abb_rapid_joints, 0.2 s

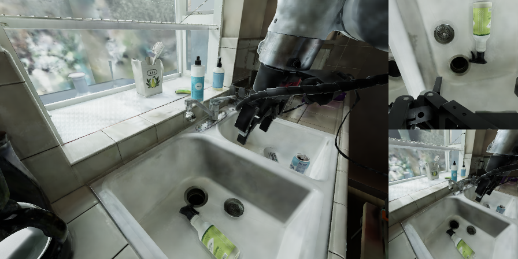R joints 3 -19 16 -130 3 119 24, 465 161 177, 12 0 -99, 13 99 1, 88. Camera 346 495 396, 59 -61 -53, -72 -70 1
MoveAbsJ [2.8,-19.1,16.3,-129.7,2.8,119.5,24.3], vmax, fine, tool0;
g_MoveTo 87.6;

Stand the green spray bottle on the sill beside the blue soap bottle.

MoveAbsJ [3.2,-6.4,17.6,-123.7,3.8,117.5,24.5], vmax, fine, tool0;
